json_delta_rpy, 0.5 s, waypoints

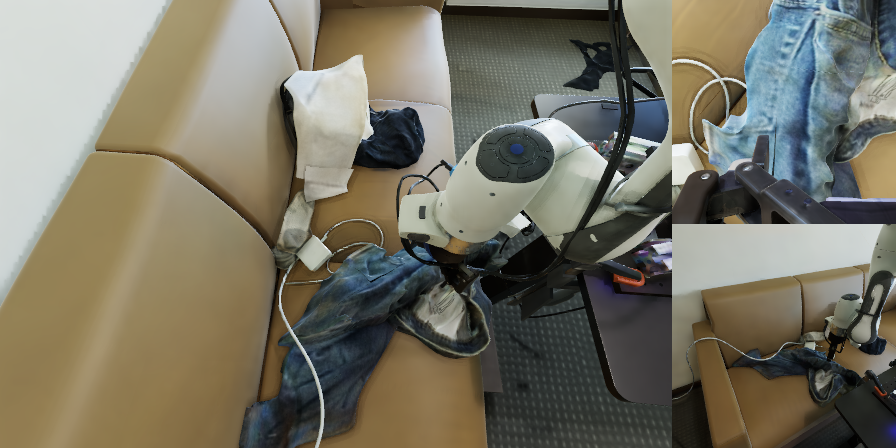R 409 95 200, -2 1 -100, -64 77 1, 89. Camera 568 312 789, 5 -44 -89, -100 -9 -1

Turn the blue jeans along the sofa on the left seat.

{"arm": {"position": {"x": 7.0, "y": 0.3, "z": -9.0}, "rotation": {"roll": -0.2, "pitch": -0.8, "yaw": -0.3}}}
